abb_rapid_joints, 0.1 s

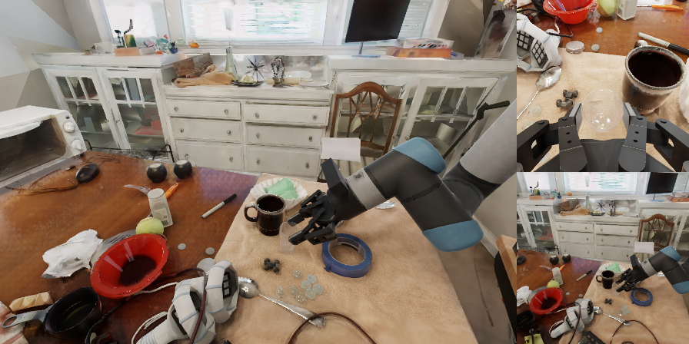R joints -200 -60 137 -203 -57 -37, 567 79 66, 65 35 -67, 47 -88 0, 47. Camera 437 448 451, 45 -73 -52, -85 -52 -1
MoveAbsJ [-200.2,-60.1,136.8,-202.8,-56.7,-36.8], vmax, fine, tool0;
g_MoveTo 46.9;

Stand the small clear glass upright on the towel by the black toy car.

MoveAbsJ [-200.4,-60.1,136.9,-202.8,-56.6,-37.0], vmax, fine, tool0;
g_MoveTo 71.8;
